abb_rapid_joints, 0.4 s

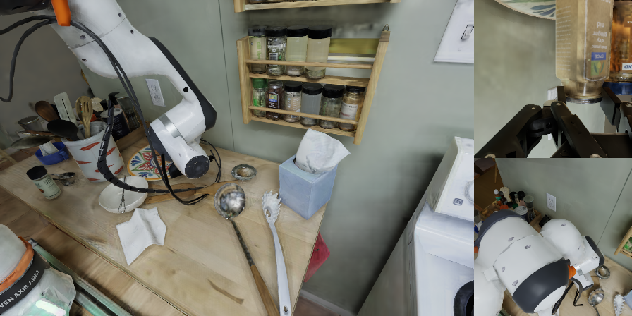R joints -21 24 5 -136 103 106 -162, 555 86 112, 53 83 -17, -84 54 1, 41. Camera 32 -528 525, 68 43 -59, 48 -87 -8
MoveAbsJ [-20.7,24.1,5.4,-136.2,102.6,106.0,-162.4], vmax, fine, tool0;
g_MoveTo 41.4;

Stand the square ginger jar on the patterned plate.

MoveAbsJ [-18.5,23.6,3.6,-135.7,103.5,106.4,-161.7], vmax, fine, tool0;
g_MoveTo 1.4;
